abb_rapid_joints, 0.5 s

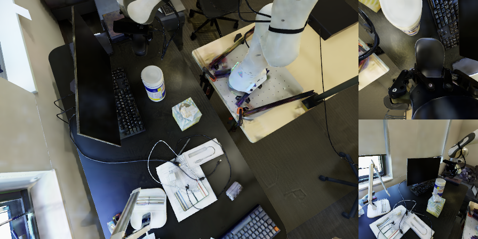R joints -23 11 -18 -122 4 132 81, 428 -371 233, -1 0 -100, 83 -56 0, 69. Camera 562 235 873, -16 -24 -96, -87 49 2
MoveAbsJ [-23.1,10.9,-18.1,-121.6,4.3,131.7,81.4], vmax, fine, tool0;
g_MoveTo 68.5;

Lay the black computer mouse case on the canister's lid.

MoveAbsJ [-18.4,2.6,-16.3,-128.2,1.7,130.6,89.3], vmax, fine, tool0;
g_MoveTo 27.8;
